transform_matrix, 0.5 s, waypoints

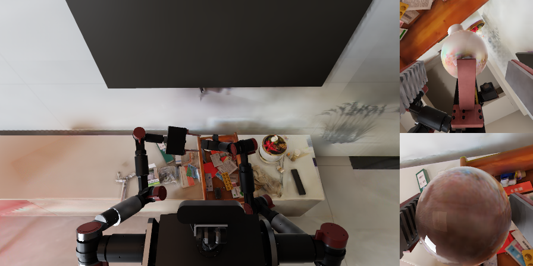R 515 -15 230, 55 33 -77, 8 -94 -34, 66. L 515 48 245, 4 -96 -28, 83 -12 54, 70. Camera -102 19 1236, 57 1 -82, 0 -100 -1
right matrix: 0.834 0.076 0.546 0.515 -0.130 -0.936 0.328 -0.015 0.536 -0.345 -0.771 0.230; gripper: 0.066
left matrix: 0.553 0.832 0.039 0.515 0.251 -0.122 -0.960 0.048 -0.794 0.541 -0.276 0.245; gripper: 0.070

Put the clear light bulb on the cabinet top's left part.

right matrix: 0.834 0.075 0.546 0.515 -0.130 -0.936 0.328 -0.015 0.536 -0.344 -0.771 0.231; gripper: 0.054
left matrix: 0.553 0.832 0.035 0.514 0.248 -0.125 -0.961 0.019 -0.795 0.540 -0.275 0.239
